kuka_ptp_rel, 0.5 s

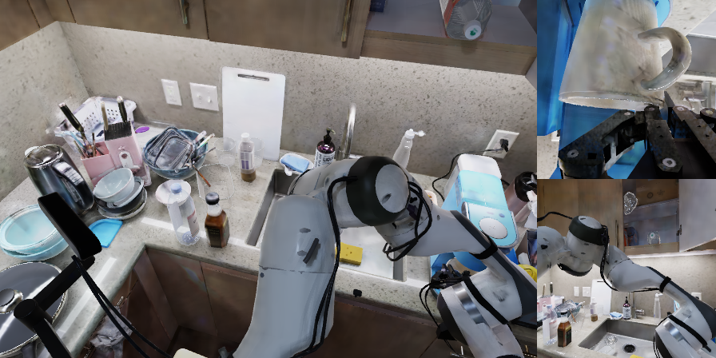R joints 13 55 -55 -130 137 97 -143, 539 -318 123, 89 13 -45, -19 98 -9, 9. Camera -107 -10 977, 67 23 -70, 33 -95 0

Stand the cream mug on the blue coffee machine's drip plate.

PTP_REL {A1 0.59, A2 -1.40, A3 -0.83, A4 -1.66, A5 -0.62, A6 -0.63, A7 -0.11}
GRIP(48.9)
